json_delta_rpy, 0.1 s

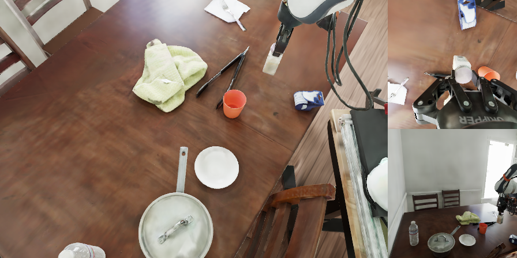R 326 -389 201, 2 0 -100, 24 97 0, 43. Camera 539 233 825, 4 -46 -89, -100 -8 0

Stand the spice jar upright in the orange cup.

{"arm": {"position": {"x": 10.2, "y": 9.3, "z": 2.3}, "rotation": {"roll": 0.0, "pitch": 0.0, "yaw": 0.4}, "grip": 0.04}}
